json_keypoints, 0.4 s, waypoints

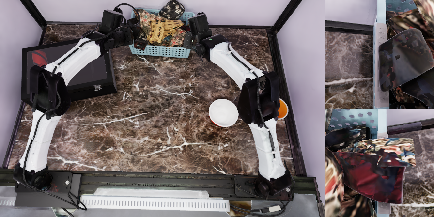R 601 -153 85, 70 8 -71, -6 -98 -17, 36. L 621 133 75, 68 -25 -69, -4 -95 30, 31. Camera -6 -36 824, 36 1 -93, 3 -100 0
{"right": {"points": [516.8, -162.9, 169.5, 602.6, -126.0, 89.3, 599.3, -180.9, 79.8]}, "left": {"points": [539.2, 162.7, 157.9, 619.6, 108.5, 82.8, 621.8, 156.9, 67.4]}}

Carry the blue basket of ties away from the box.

{"right": {"points": [515.4, -163.3, 167.5, 600.5, -127.1, 86.0, 596.7, -182.7, 76.9]}, "left": {"points": [539.7, 163.1, 158.9, 619.7, 108.5, 83.5, 621.9, 157.5, 68.0]}}
